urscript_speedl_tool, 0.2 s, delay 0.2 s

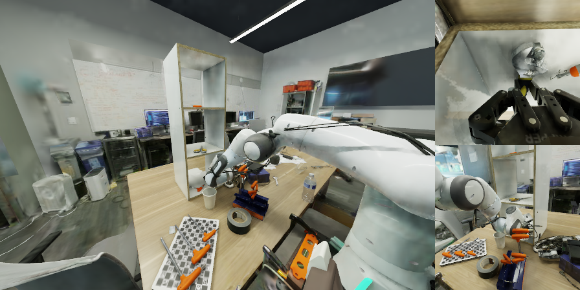R -72 563 918, -29 81 51, -85 3 -53, 25. Camera 597, 0 27 96, 100 0 0

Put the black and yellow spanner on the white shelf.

speedl(in_tool([0.000, 0.000, 0.000, 0.00, 0.00, 0.00]), a=5)
rq_move(255)
